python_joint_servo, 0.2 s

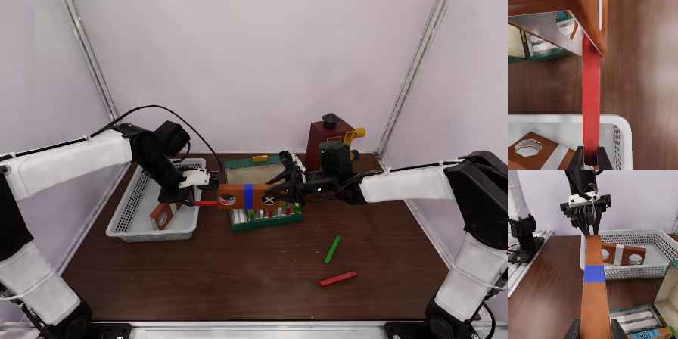R joints 34 100 58 24 -55 -15, 294 -32 205, -1 98 -19, 100 1 -1, 21. L joints -31 93 81 -60 10 59, 291 188 162, 15 -31 -94, -99 0 -16, 12. Camera -176 10 659, 77 0 -63, 0 -100 0
right.servo_j([0.598, 1.753, 1.009, 0.414, -0.955, -0.260])
right.gripper.move(0.021)
left.servo_j([-0.541, 1.629, 1.405, -1.045, 0.182, 1.030])
left.gripper.move(0.012)

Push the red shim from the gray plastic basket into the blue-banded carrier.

right.servo_j([0.598, 1.753, 1.009, 0.412, -0.955, -0.260])
right.gripper.move(0.000)
left.servo_j([-0.565, 1.643, 1.405, -1.018, 0.177, 1.007])
left.gripper.move(0.000)
